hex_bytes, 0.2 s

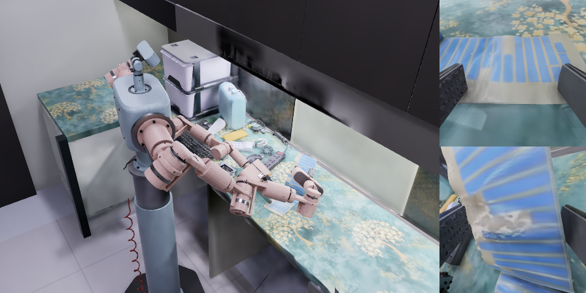R 394 1203 1519, 8 43 90, 78 53 -32, 82. L 256 1272 1452, 67 46 -58, -66 1 -75, 82. Camera 1292, 0 56 83, 100 0 0

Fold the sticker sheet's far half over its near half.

7D879D79D8117BD62D000800800800800800800014
